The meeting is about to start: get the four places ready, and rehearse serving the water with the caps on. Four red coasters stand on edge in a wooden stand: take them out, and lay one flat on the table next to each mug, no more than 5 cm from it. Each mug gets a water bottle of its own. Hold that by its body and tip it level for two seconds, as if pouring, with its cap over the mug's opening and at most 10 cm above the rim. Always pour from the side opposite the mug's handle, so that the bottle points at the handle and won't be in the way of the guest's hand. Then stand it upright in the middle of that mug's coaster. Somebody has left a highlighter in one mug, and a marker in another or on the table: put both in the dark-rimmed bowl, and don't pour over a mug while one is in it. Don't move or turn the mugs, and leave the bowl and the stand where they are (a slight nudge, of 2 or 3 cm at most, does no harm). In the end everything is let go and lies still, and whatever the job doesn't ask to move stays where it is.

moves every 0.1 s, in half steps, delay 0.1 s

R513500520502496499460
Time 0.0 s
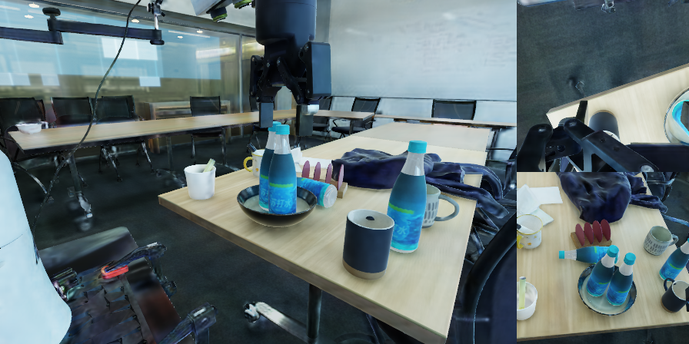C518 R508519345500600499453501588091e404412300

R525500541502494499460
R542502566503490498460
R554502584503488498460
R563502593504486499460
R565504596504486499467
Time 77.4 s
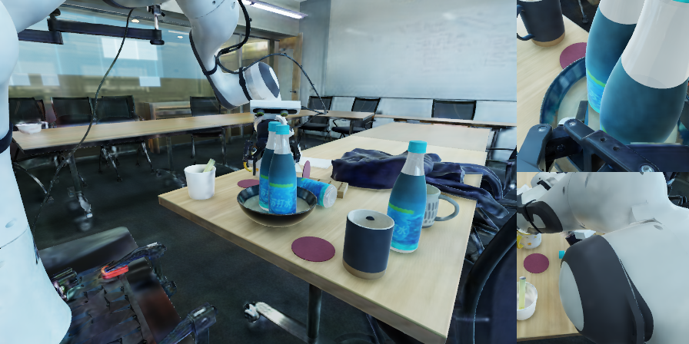C518 R509556413502561421400497495091e454454378

hold
R499496498
R499496498
R499496498
hold
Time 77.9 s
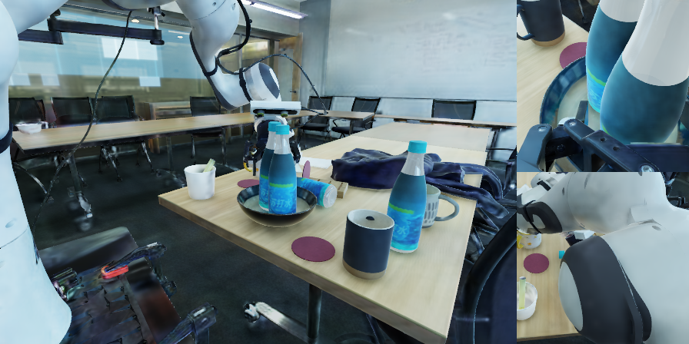C518 R509557413502561421400497496091e454455378

hold
hold
hold
R499500498500500500460
R499500498500500500460
R499500498500500500460
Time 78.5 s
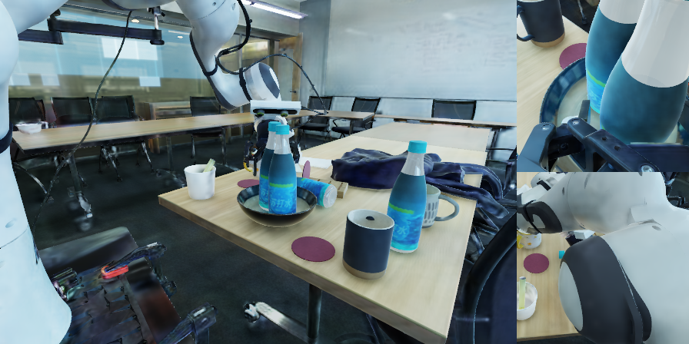C518 R509556413502560420400497496076e454455378

R499500498500500500460
R499500498500500500460
R499500498500500500460
R499500498500500500460
hold
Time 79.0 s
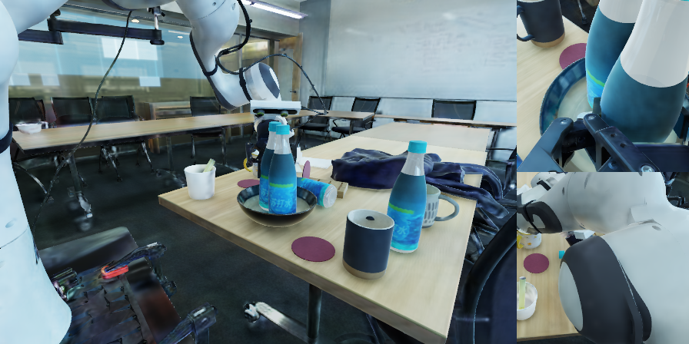C518 R509556412502560420400497496066e454455378

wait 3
R498486504
R497472509497500499490
R496458515
R495446521
R495442525
R494440526
R491432533
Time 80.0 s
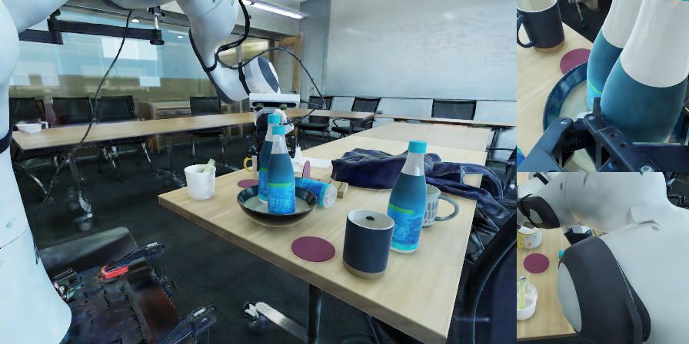C518 R508551414501560420400498497066e454455379

R488426539
R491442533
R494460523
R497480514
R498488508
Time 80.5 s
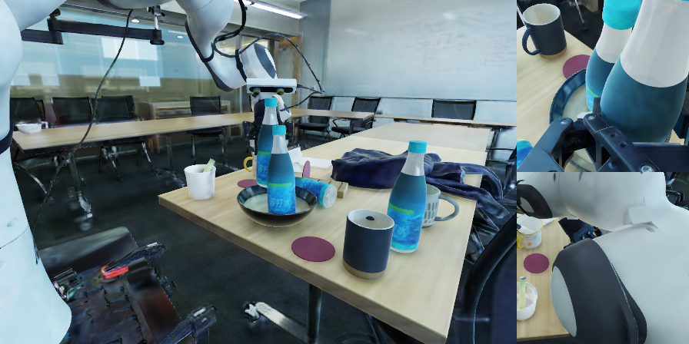C518 R507542419502560420400499497066e452454379

R499490506
R499492506
R499492506
R499496506
R498498504
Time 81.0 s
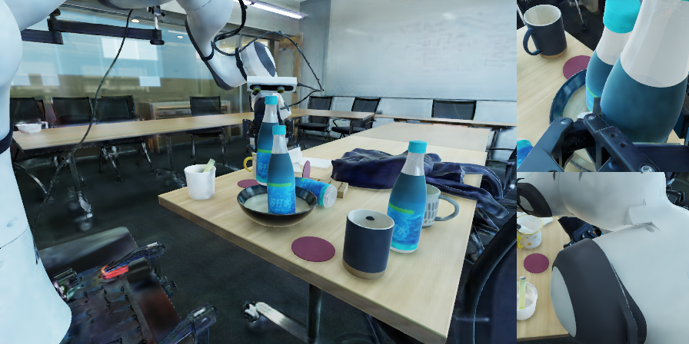C518 R507541419502559420400498496066e452454379

hold
hold
hold
hold
hold
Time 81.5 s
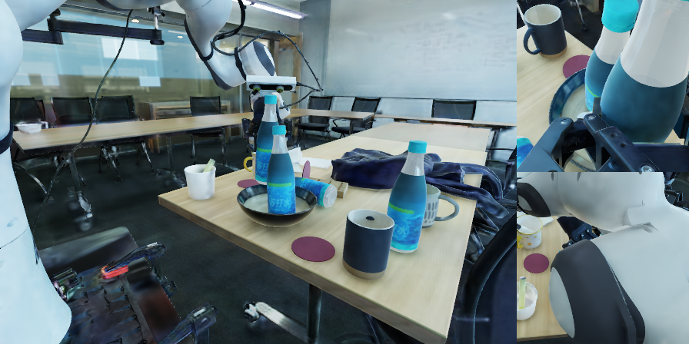C518 R506541420502559420400497495066e452455379

hold
hold
hold
R503480519508498504490
R507460536514494507490
R524448549526488514490
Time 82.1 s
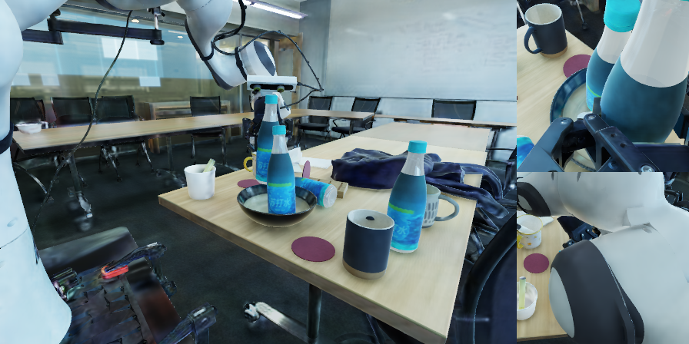C518 R507540422502561421400496494066e452454379

R536444553535484520490
R553456546540482524490
R566470540547482526490
R573486533550480527490
R574496527550480527490
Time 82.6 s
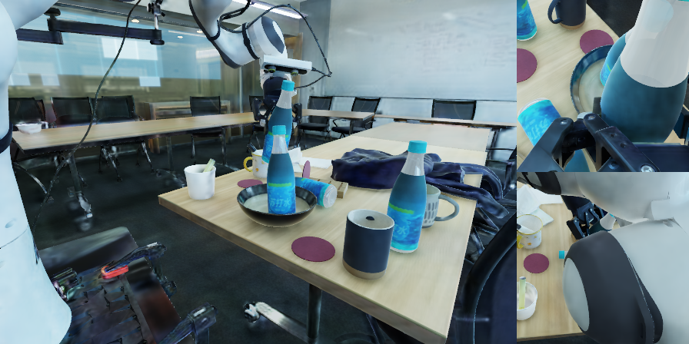C518 R515532430502575434402487483066e455451376

R574504520550478527490
R571510515548478525490
R568516512549478522490
R566518508551478521490
R564520505552478520490
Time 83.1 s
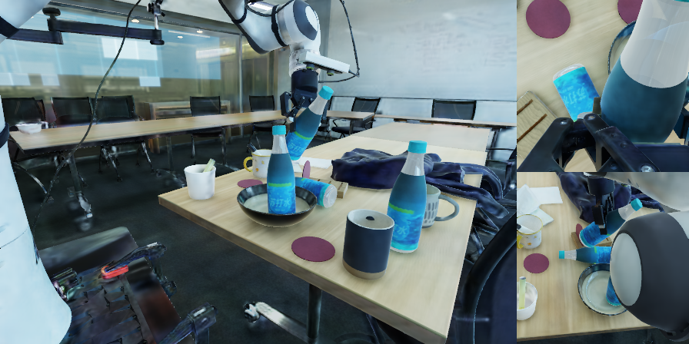C518 R534534435495592461409479463066e465448367

R564518502552478520490
R562520499553478517490
R562520499552478516490
R561522497552478513490
R559522498554478512490
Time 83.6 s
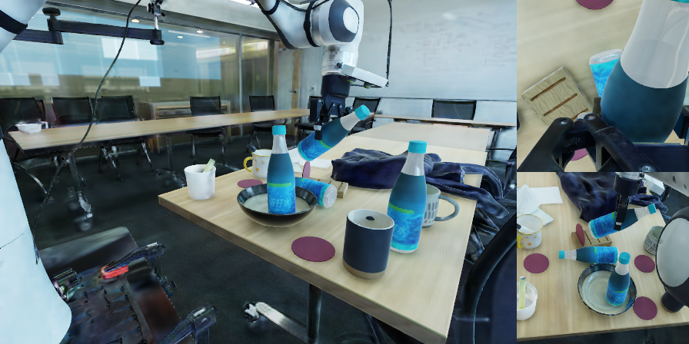C518 R549539434486599490418483445066e474447357

R559526498556480511490
R561530497556482511490
R561534497556482508490
R562534499557484505490
R542522505543490502490
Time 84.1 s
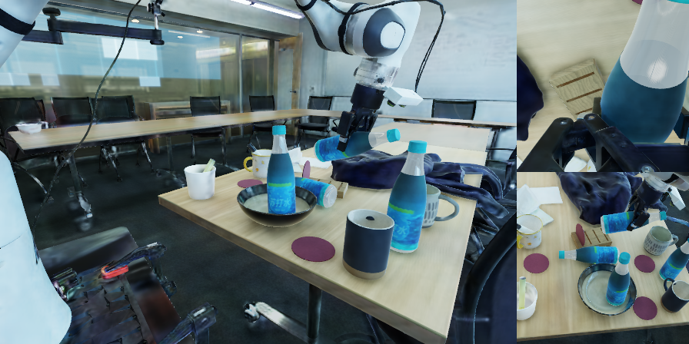C518 R561544432479596517426495433066e482449348

R536518507539492500490
R532512512536492500490
R532510515538492499490
R533508509535494498490
R533506509531496499490
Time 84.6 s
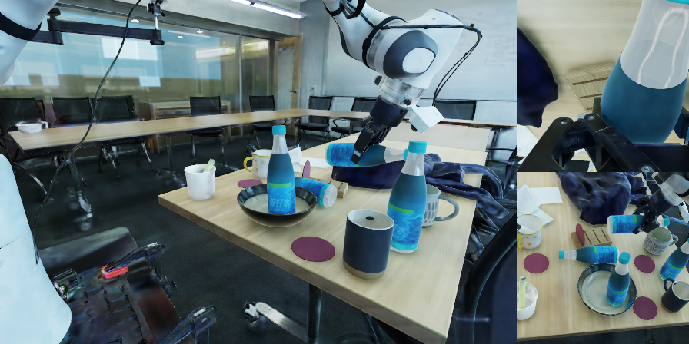C518 R568549430475590536431509428066e488454341

R528502510528498498490
R526498514525498498490
R521496517521500498490
R520494515519500497490
R520494515519500497490
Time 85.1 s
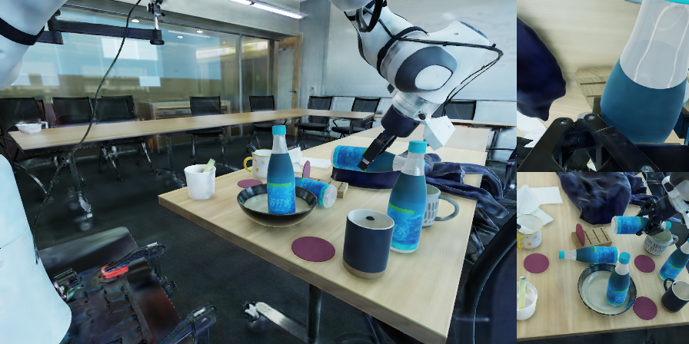C518 R572551428473585545433517428066e492458337

R522494514521500498490
R518494512516502499490
R515492512513502498490
R510488515511504498490
R507486517509504499490
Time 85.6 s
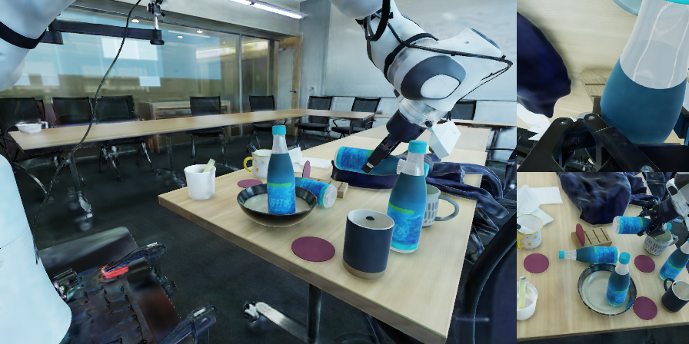C518 R575553428473582550434522428066e493461336

R506484515508504497490
R506486515506504498490
R504490509506502498490
R501494504
hold
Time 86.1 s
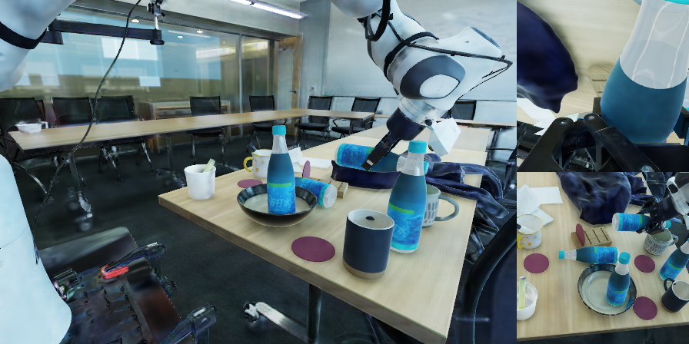C518 R575551430474581553434525429066e494461335

hold
R496504498
R494502499
R494502499
R496500498
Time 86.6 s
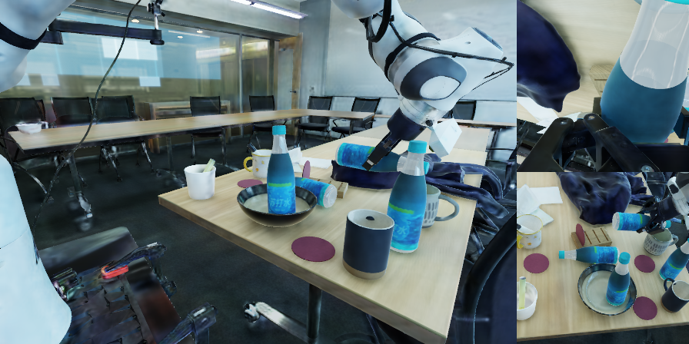C518 R576551430474580554433525430066e494461335

R497500499
hold
hold
hold
hold
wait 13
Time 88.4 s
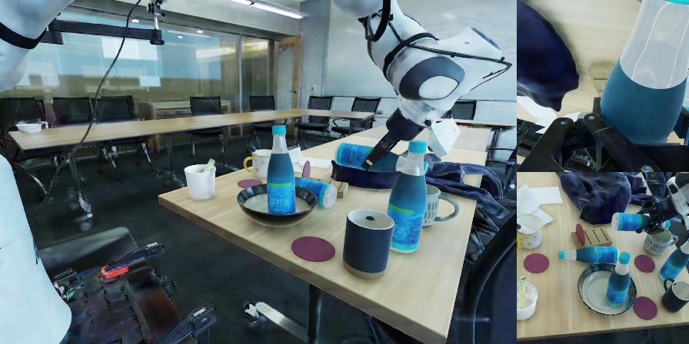C518 R575551430474580553434525430066e494460335

hold
hold
hold
hold
hold
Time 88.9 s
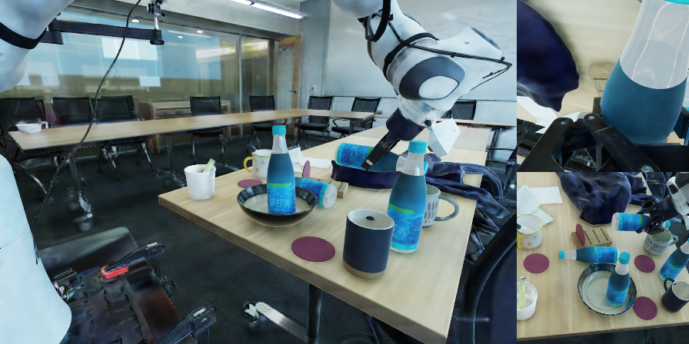C518 R575551430474580553434525430066e494460335

hold
hold
hold
hold
hold
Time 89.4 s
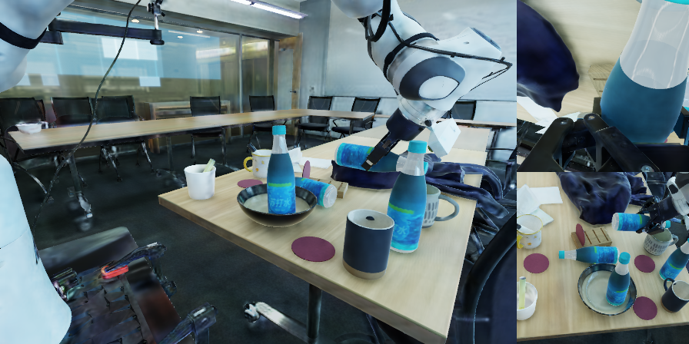C518 R575551430474580553434525430066e494460335

hold
hold
hold
hold
hold
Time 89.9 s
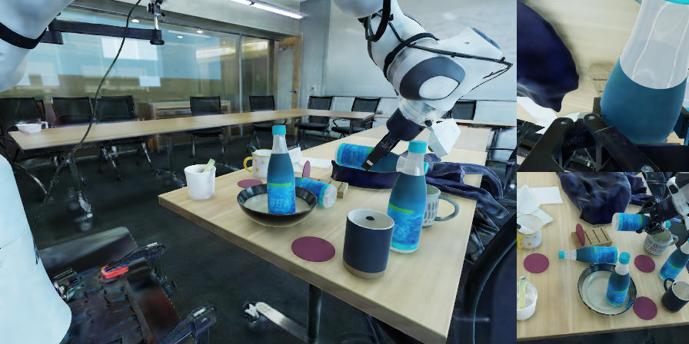C518 R575551430474580553434525430066e494460335

hold
hold
hold
R501498494492502498490
R502496489485504496490
R503492483472506490490
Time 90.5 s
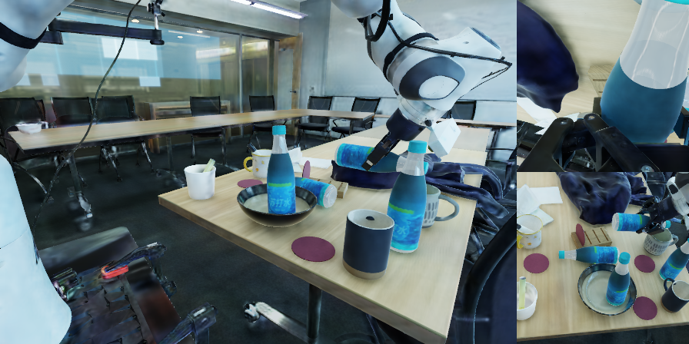C518 R575551430474581553434525429066e493460335

R503490476461508485490
R501488470450510480490
R500486464447510478490
R499488460445512477490
R500490457445512477490
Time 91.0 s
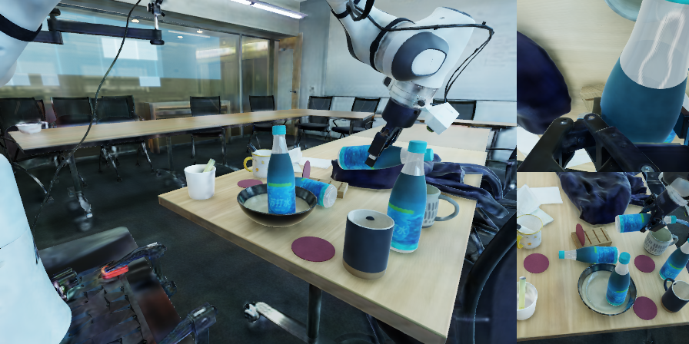C518 R577548426486595530432513428066e487453342

R497492453446514474490
R496496452446514474490
R494496451448514473490
R492496452448512473490
R491498451448512473490
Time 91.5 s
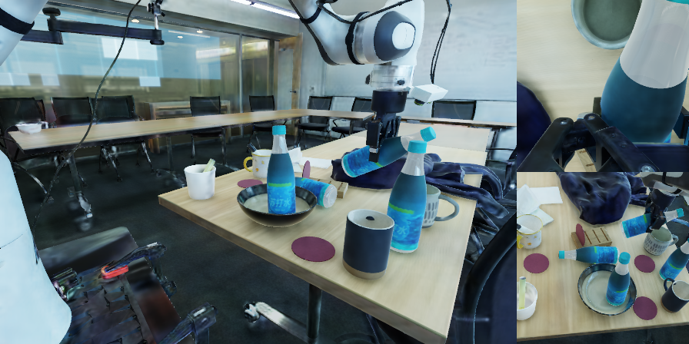C518 R577546419505600499428502431066e479448350

R490498449448512473490
R488500450448514470490
R488500450448514470490
R486502451449512467490
R486504451449512467490
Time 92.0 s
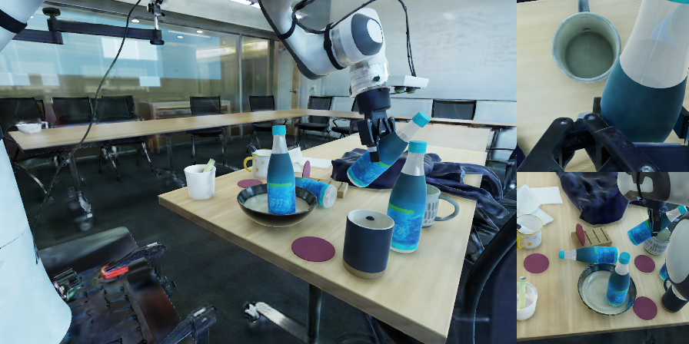C518 R576545412520594471423497436066e473446357

R486508454450512466490
R489514455449512464490
R491524458450510462490
R493534461451508460490
R497546471456506464490
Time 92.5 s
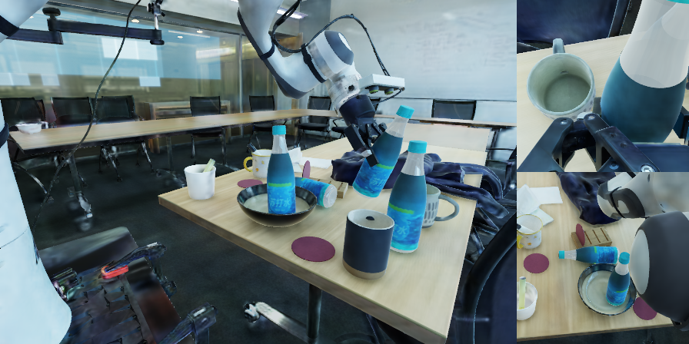C518 R573546402535574442417496444066e466448366

R500550478464504469490
R504546485470502474490
R508534490477502480490
R509526496483500485490
R511520502488500489490
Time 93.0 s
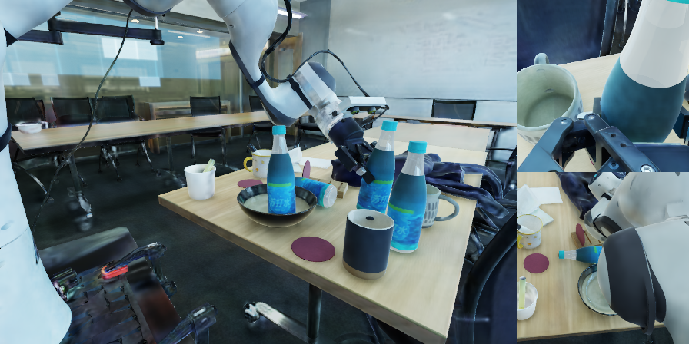C518 R571554398541560431415497447066e464455372

R513518508492498491490
R514520510492498491490
R512524511493498493490
R513528513493498493490
R513524513493498493490
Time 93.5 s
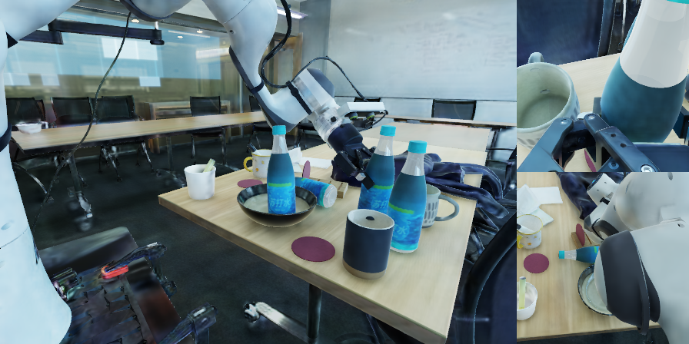C518 R571557397541559430415497448066e464456373

R515520514493496493490
R515514514494496492490
R515510514494496492490
R515510514494496492490
R515510514496496493490
